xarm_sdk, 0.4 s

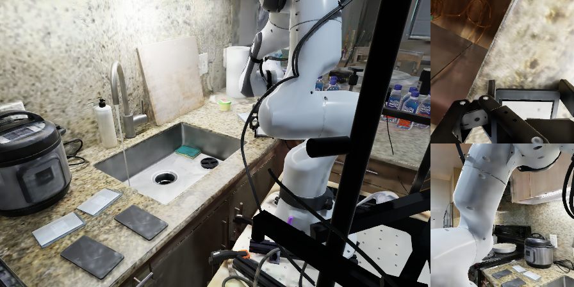R 265 -469 6, 0 0 -100, 94 35 0, 74. Camera -89 639 577, 42 -78 -47, -88 -48 0
arm.set_servo_cartesian([264.8, -468.6, 5.5, -179.9, -0.1, 110.4])
arm.set_gripper_position(709)

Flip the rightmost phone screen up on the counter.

arm.set_servo_cartesian([248.6, -470.2, 21.4, -180.1, -0.3, 123.9])
arm.set_gripper_position(582)
